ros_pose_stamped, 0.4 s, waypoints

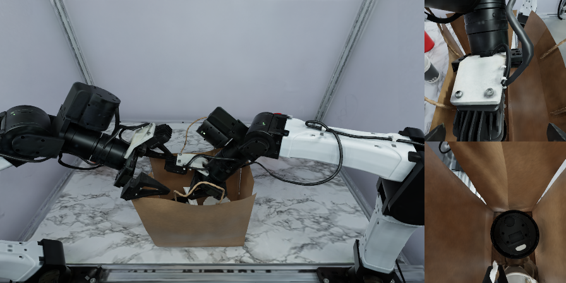R 126 48 221, -12 62 -78, 99 4 -11, 4. L 121 102 310, 7 -82 -57, -100 -7 -4, 94. Camera -176 7 647, 77 -1 -64, 0 -100 2
right_pose: {position: {x: 0.1260, y: 0.0484, z: 0.2212}, orientation: {x: -0.665, y: -0.668, z: -0.190, w: 0.276}}
right_gripper: {position: 0.0045}
left_pose: {position: {x: 0.1212, y: 0.1015, z: 0.3100}, orientation: {x: 0.642, y: -0.612, z: 0.347, w: 0.303}}
left_gripper: {position: 0.0936}

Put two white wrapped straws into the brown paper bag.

right_pose: {position: {x: 0.1244, y: 0.0551, z: 0.2249}, orientation: {x: -0.658, y: -0.661, z: -0.205, w: 0.297}}
right_gripper: {position: 0.0023}
left_pose: {position: {x: 0.1223, y: 0.1064, z: 0.3034}, orientation: {x: 0.661, y: -0.605, z: 0.332, w: 0.295}}
left_gripper: {position: 0.0940}
